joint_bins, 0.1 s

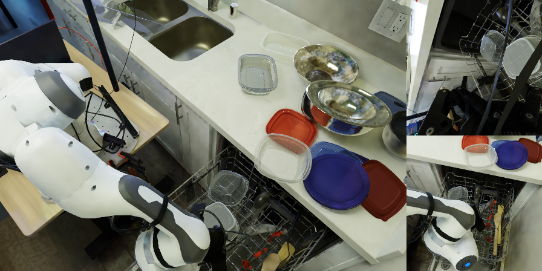R joints -27 46 23 -101 30 111 116, 101 -544 -71, 73 32 -61, -43 -49 -76, 87. Camera -112 -733 812, 42 38 -82, 67 -74 0

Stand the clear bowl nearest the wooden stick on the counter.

128 140 126 134 132 134 125 255
